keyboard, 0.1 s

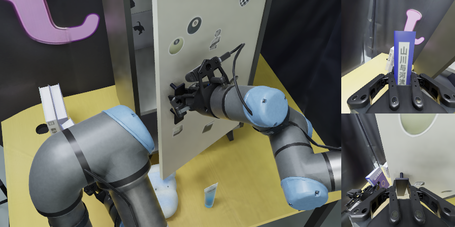R 19 750 671, -54 57 61, 75 0 67, 33. L -221 1004 639, -47 28 84, 78 -33 54, 37. Camera 1307, 0 77 63, 100 0 0

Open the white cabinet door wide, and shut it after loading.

R> d4 s4 q1 x33 L> d6 r2 s1 l1 x37
